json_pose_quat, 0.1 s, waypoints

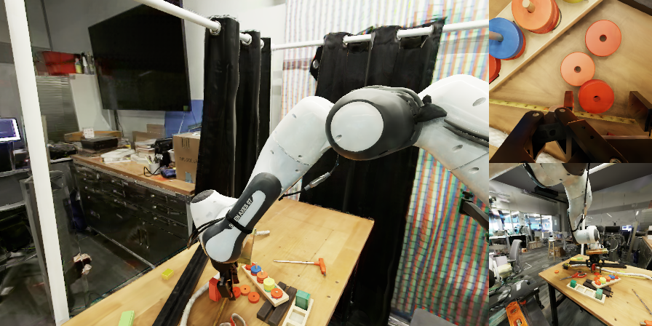R 624 70 28, -10 -24 -97, -62 77 -12, 55. Camera 136 468 606, 71 -65 -25, -68 -74 -1
{"arm": {"position": [0.624, 0.070, 0.028], "rotation": [0.088, 0.322, -0.938, 0.096], "gripper": 0.055}}

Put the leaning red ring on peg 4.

{"arm": {"position": [0.628, 0.067, 0.018], "rotation": [0.084, 0.321, -0.938, 0.096]}}
